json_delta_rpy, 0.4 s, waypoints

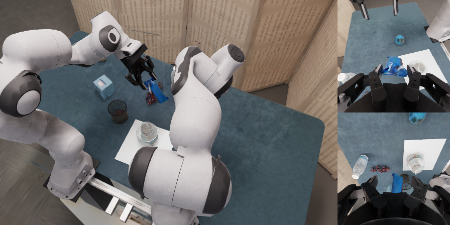R 394 -112 296, 0 44 -90, -100 0 0, 76. L 385 60 278, -9 -64 -76, -98 18 -3, 53. Camera -245 -315 1249, 47 21 -86, 42 -91 0

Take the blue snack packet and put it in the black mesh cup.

{"right": {"position": {"x": -0.2, "y": -52.3, "z": 10.8}, "rotation": {"roll": -23.3, "pitch": 0.3, "yaw": -0.3}, "grip": 0.90}, "left": {"position": {"x": -28.9, "y": 82.5, "z": -10.0}, "rotation": {"roll": 14.6, "pitch": -2.8, "yaw": -26.4}, "grip": 0.15}}
